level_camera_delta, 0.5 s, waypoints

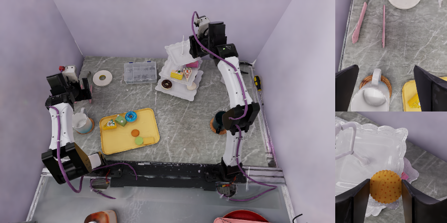R 141 665 687, -39 51 77, 88 -3 47, 47. L -417 779 504, -10 64 76, 99 0 13, 82. Camera 972, 1 89 46, 100 -1 0

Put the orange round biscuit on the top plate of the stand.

R490517496497497502489 L500500500500500500499
